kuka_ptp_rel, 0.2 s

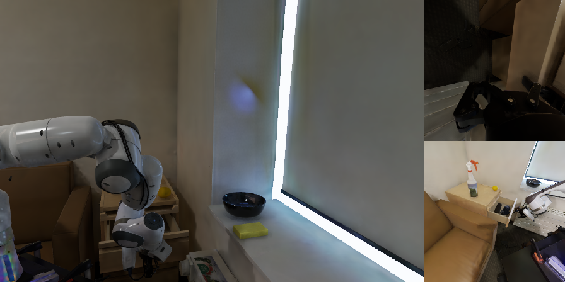R joints -58 80 36 -115 8 187 -16, 535 -60 -167, 37 42 -82, 57 59 57, 89. Camera -345 -807 554, 88 45 -16, 46 -89 3

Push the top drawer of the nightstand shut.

PTP_REL {A1 3.83, A2 0.64, A3 0.31, A4 2.61, A5 1.25, A6 0.30, A7 1.63}
GRIP(89.8)
